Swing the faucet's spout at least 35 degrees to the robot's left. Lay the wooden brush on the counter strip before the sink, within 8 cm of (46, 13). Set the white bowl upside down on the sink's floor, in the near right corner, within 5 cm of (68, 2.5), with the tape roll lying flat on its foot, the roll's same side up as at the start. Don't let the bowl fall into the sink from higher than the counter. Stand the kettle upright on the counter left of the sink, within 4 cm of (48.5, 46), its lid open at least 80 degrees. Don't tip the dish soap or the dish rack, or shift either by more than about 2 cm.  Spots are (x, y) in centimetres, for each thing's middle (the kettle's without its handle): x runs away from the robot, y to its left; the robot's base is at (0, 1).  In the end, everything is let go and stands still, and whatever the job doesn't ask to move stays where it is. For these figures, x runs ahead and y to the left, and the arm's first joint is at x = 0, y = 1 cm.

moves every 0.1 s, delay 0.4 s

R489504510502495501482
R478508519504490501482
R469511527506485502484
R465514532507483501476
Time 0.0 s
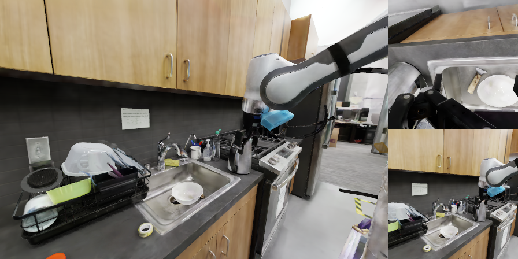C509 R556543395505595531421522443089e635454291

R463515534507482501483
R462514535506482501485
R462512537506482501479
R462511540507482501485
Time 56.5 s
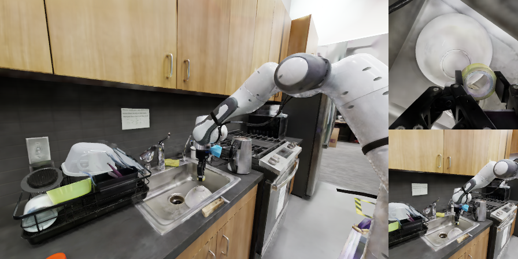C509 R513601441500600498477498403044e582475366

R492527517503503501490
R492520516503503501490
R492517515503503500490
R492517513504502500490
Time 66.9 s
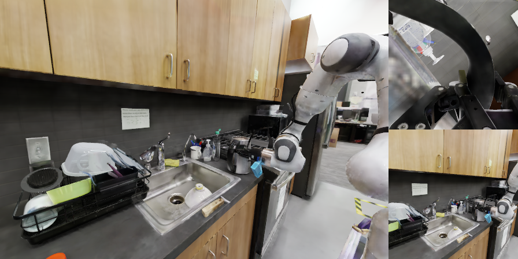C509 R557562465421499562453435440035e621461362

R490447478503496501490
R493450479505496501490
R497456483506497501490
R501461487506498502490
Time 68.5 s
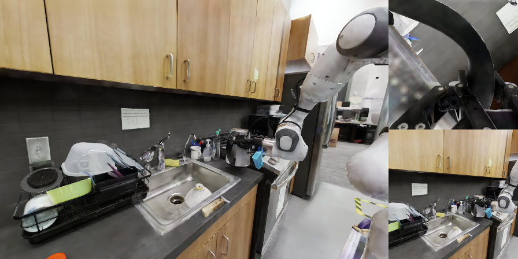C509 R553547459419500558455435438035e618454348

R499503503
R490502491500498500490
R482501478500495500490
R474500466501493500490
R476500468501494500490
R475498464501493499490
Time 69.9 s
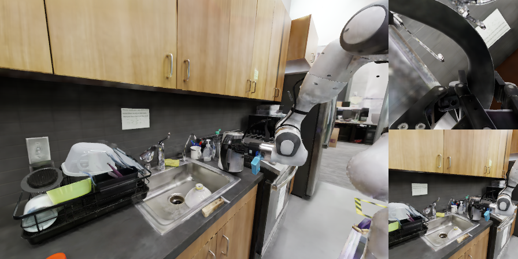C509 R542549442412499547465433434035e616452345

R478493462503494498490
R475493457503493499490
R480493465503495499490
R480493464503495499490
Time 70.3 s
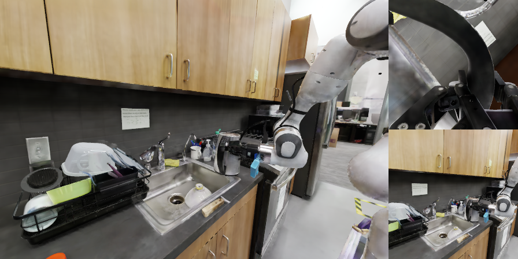C509 R535549432409499541470433432035e614451340

R479493464504495499490
R476492460504494499490
R481492468504496499490
R480492467503496500490
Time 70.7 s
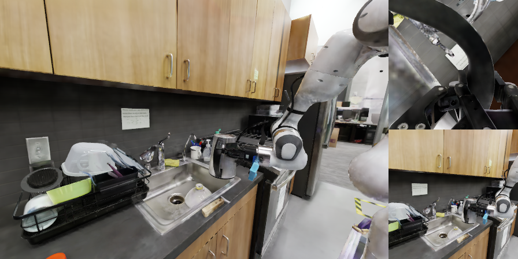C509 R529550421406499533475433430035e612451337

R479492466503496500490
R476492463503495500490
R480492470503497500490
R479492469504496500490
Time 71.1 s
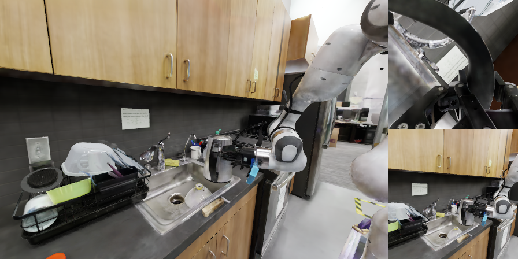C509 R523550411404500526480434428035e611450333

R479491467504496501490
R476492463504495501490
R481492470503497501490
R480493469503497500490
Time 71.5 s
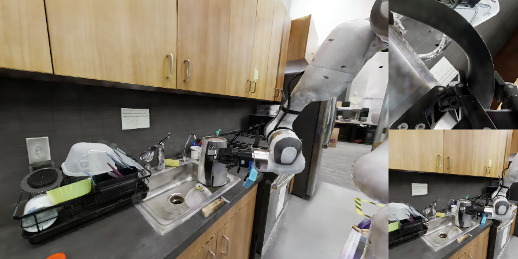C509 R516550400402500519486434426035e609450330

R479492467503496500490
R476492463504495500490
R480492471504496500490
R479493469504496500490
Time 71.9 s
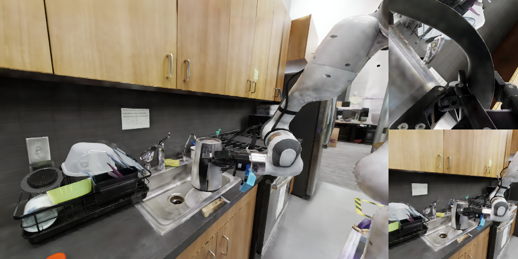C509 R510550391401499512491434425035e608449327

R478494469503496500490
R475495464503496500490
R480495471503497500490
R478496470503497500490e500500490
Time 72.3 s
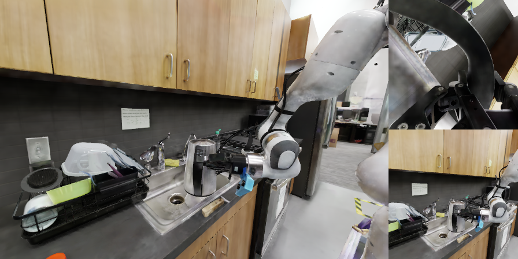C509 R504549379400499505497434425035e607449324

R477496469504496500490
R474497466504495500490
R478498475503497499490
R475499475503497499490
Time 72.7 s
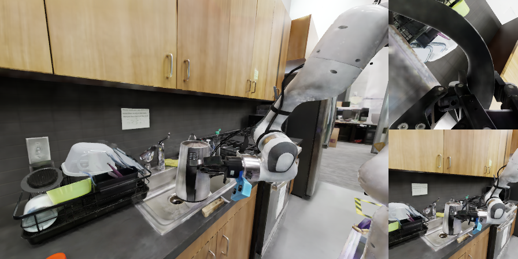C509 R498549369400498498503434425035e606449323

R471499473503497499490
R467499468503495499490
R470499474502497499490
R469500473502496499490
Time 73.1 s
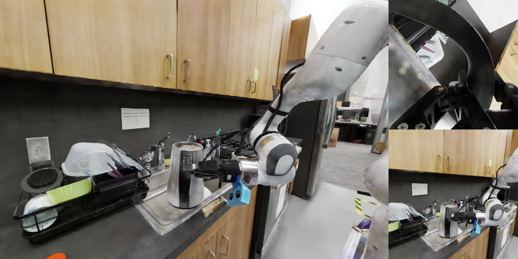C509 R493548358400497490509435425035e606449321

R467501472502496500490
R465501467502495500490
R469501475502497500490
R467501473502497500490
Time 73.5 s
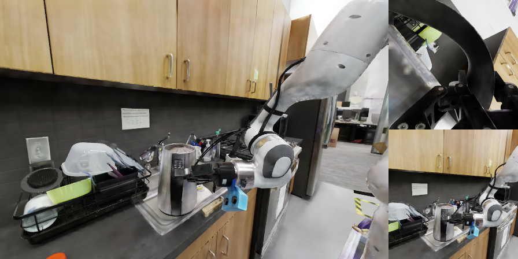C509 R488548348401498484514435425035e605450321

R466501471502497499490
R463501466502495499490
R468501472502496500490
R467502470502496500490
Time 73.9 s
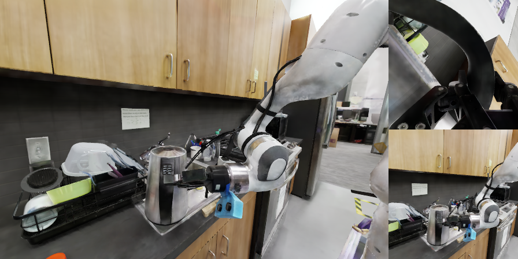C509 R482548338403497477520436426035e603450323

R466505468502496500490
R463507465502495500490
R467506470501496500490
R473514479
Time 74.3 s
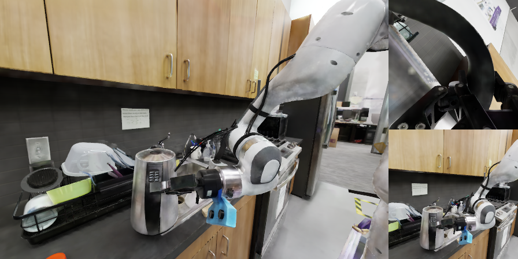C509 R476548329405497470524436427035e601451326

R479521487
R483526492
R485526494502500499490
R485523494
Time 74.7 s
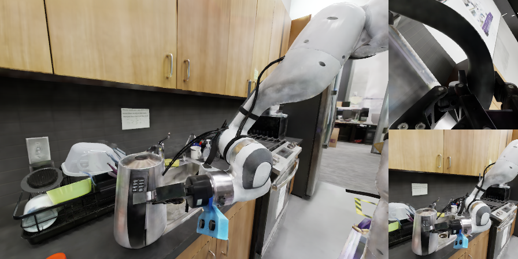C509 R470549320406497465529436429035e596453331

R486519493
R487515492
R488512491503498500490
R489511490503498500490
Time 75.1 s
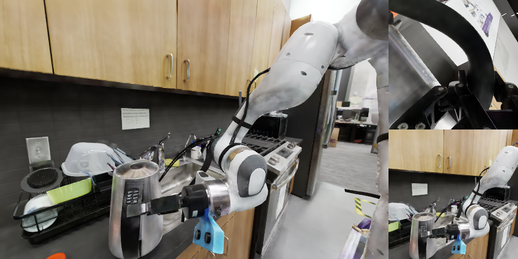C509 R468555318406497465529436429035e592456338

R490511490503498499490
R491511490503498499490
R493510491502498499490
R494509491502498499490
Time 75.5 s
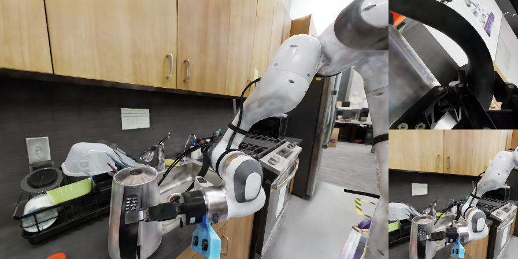C509 R467559318406497466528436429035e589459344

R494508492502498499490
R495508492502498499490
R495508492502498499490
R495508492
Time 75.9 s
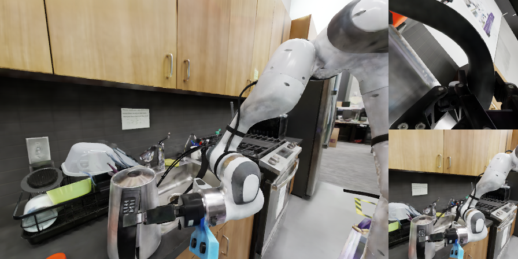C509 R466560318406496466528436428035e587460346

R495507492e494503500
R496506494e495502498
R498505496
R501505497
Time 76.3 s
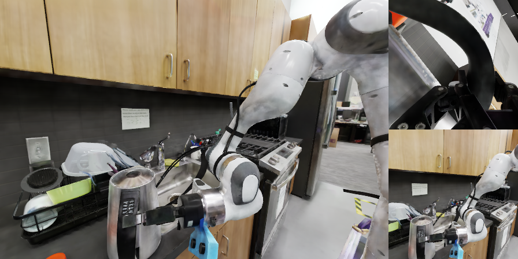C509 R465561318406496465529437428035e587461347

R502505499
R503505500
R503505500
R503505500499500498517
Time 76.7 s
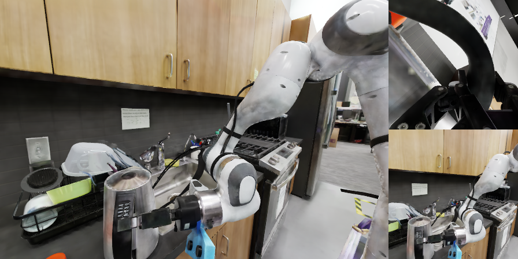C509 R464561316407496464530438428035e585461347

R503505500499500498516
R503505500499500498516
R503505500499500498511
R503505501
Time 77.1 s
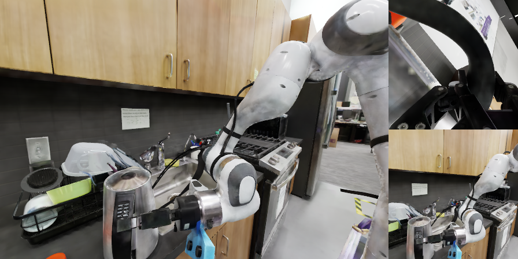C509 R464561316407496464530438428035e585461347

R503504501
R503503501
R502502500
R502501500
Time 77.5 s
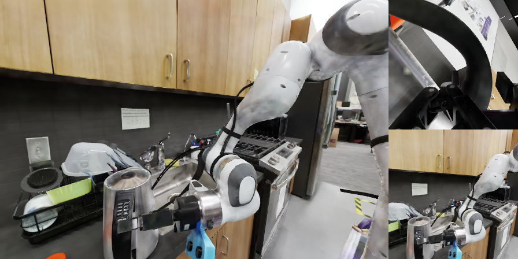C509 R464562316407497464530438428052e585461347

hold
hold
hold
R515499506
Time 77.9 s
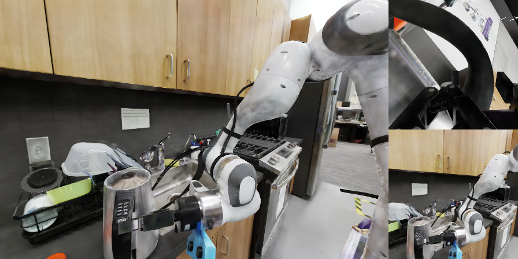C509 R464562316407498464530438428052e585461347

R528498511
R535497513501500500500
R535483516503499494505
R532471515506498488505
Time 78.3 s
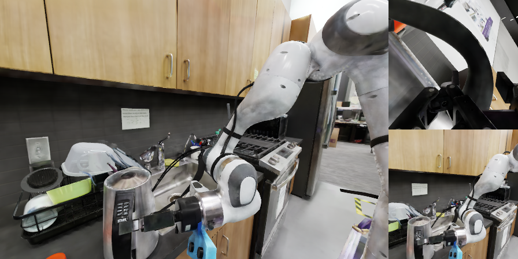C509 R464563316407498464529437428052e585461347

R522460511510497482509
R515455506513496477505
R510453503514496475509
R507453503514497475505
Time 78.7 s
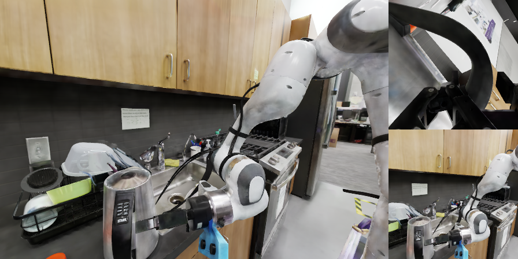C509 R472565320407502464526435429055e590459343

R502456505514498476508
R499461506513498476500
R495467508512498476508
R492473510511498477500
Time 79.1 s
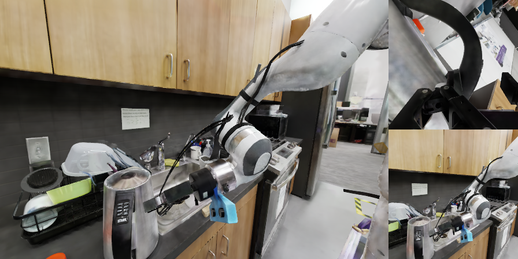C509 R475555323412526460516437424065e603450320

R488478512510498477507
R485483513510498477500
R482487516510498477506
R479490518509498477500
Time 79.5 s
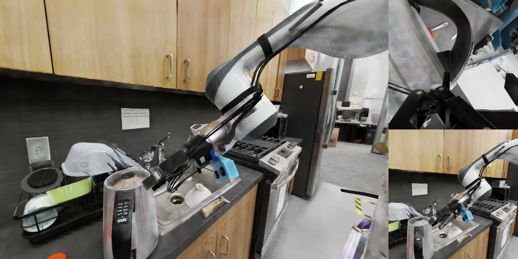C509 R476544326424553462504446416073e612450304

R475494518507497477505
R473497518505496477500
R471499520504496477500
R469499520503496477500
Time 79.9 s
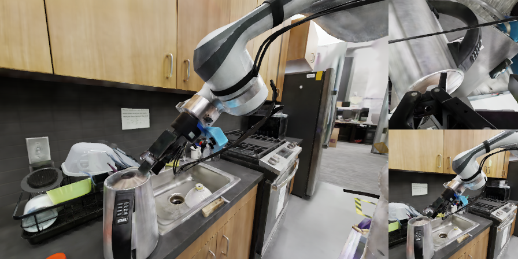C509 R474539331441575470493459409080e611450304

R467499520502496478500
R467499520500496479500
R471499514497497485500
R476507509495498489505
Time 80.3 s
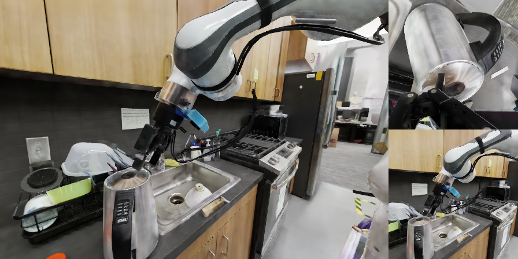C509 R470539337464592482485476404084e603451315

R483512504495499492505
R488513501497499493500
R491510500498498494500
R493508500499498495500
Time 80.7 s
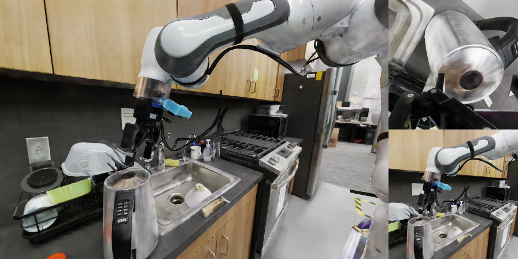C509 R463539344483598488484486402084e593455337

R494507500499498495500
R495507501499499495500
R495508501499499495500
R496506501499499496500
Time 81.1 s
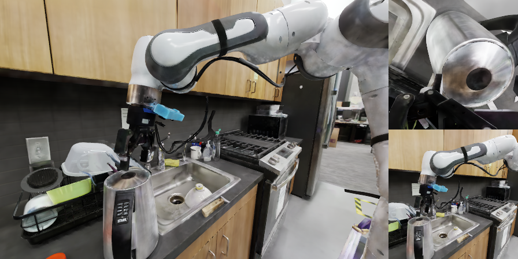C509 R460544345489599487483486403089e587460344

R497504500498499497500
R498501499498499498500
R498500499498499498500
hold
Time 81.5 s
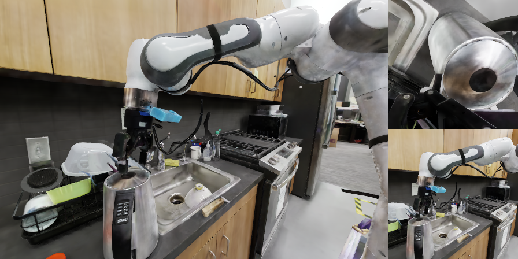C509 R459546346492599489483487402089e584462346

hold
hold
hold
hold
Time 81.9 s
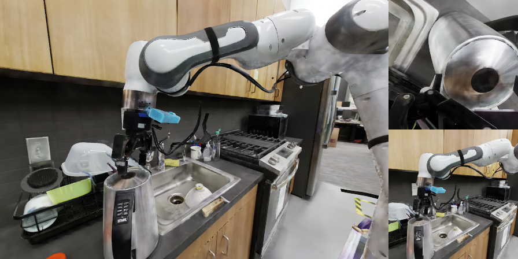C509 R459547346493599488482487402089e583463347

hold
hold
hold
hold
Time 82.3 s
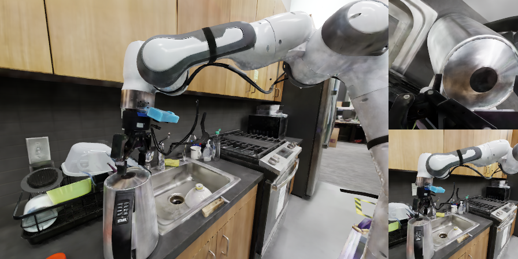C509 R459547346494599487483486402089e582464347

hold
R501505500
R500510499500502500500
R500515499
R500518498
R500517499
R499515499
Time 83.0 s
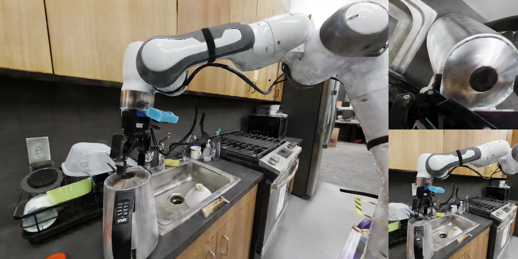C509 R458547346494599487483486403089e581464348

R498511499
R498509500
R498508497
R497508495
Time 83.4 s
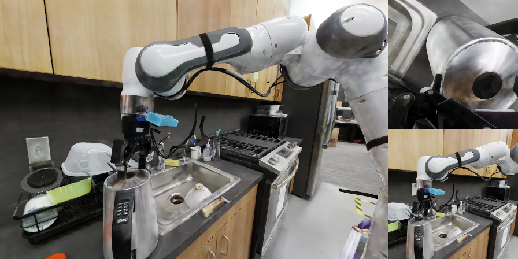C509 R459550345496599486482485403089e580465348

R497508491
R497508488
R498505488
R498501488
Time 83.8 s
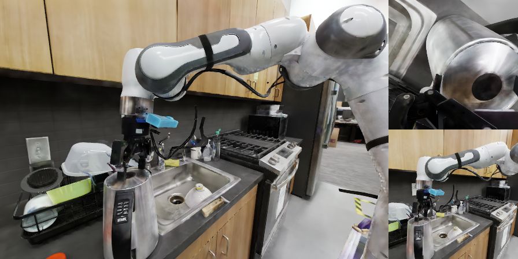C509 R459551345496599486482486403089e580465348

R499497487
R499492487
R499488487
R499483487
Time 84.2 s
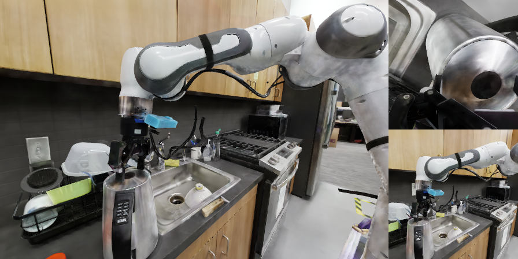C509 R458551345496599487482486403089e580465348

R499480490
R500478492
R503479497
R505482499
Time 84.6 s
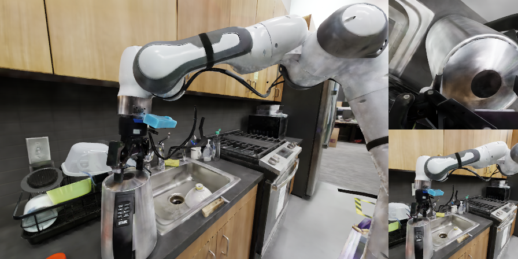C509 R458550343495599487482487403089e580465347

R506484500
R506487499
R507488499
R508489502
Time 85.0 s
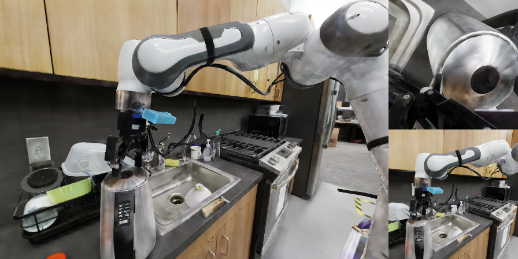C509 R457547344494599489482488402089e580464347

R508489504
R509489505
R508489503
R508490500
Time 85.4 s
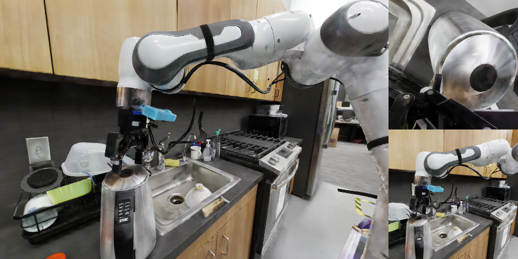C509 R456545345494599489481488403089e580464346

R507491498
R507492498
R507492498
R507492498
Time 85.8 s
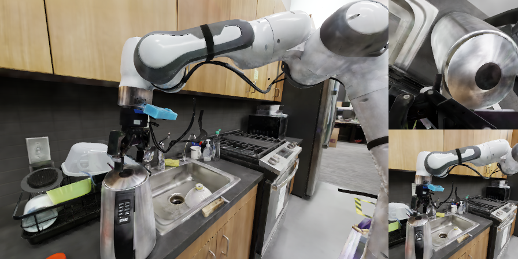C509 R457545346494599488480487403089e581464347

R506493499
R505495499
R503498499
hold
R501503500
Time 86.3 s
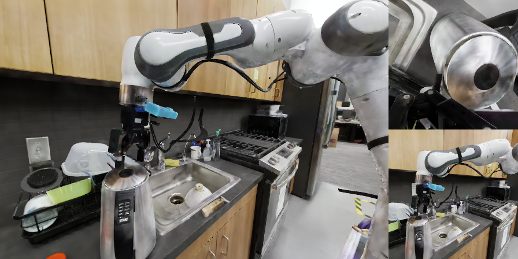C509 R458543346494599487481486403089e581464346

R501503500
R501503500
R500502499
hold
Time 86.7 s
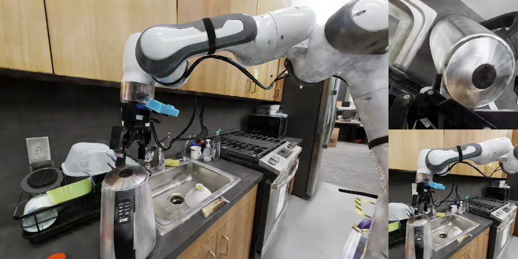C509 R458542346494599487481486403089e582463346

hold
hold
hold
R497512499498496501500
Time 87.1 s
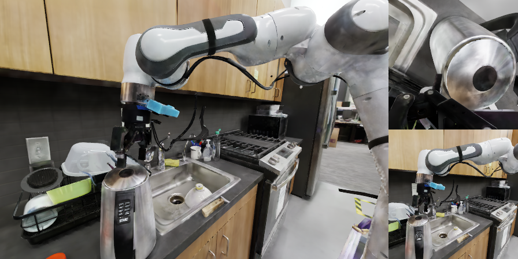C509 R459542346495599487481486403089e582463346

R495524498496493501500
R494528498496494501500
R492528499497496502500
R490520495498498502500
R490511492
R490504489
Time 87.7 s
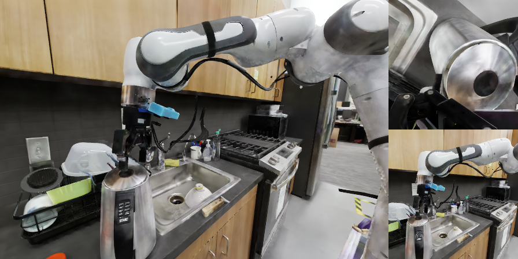C509 R460544346496599486484485402089e582463346

R490500487
R491494487
R491489488
R492482488
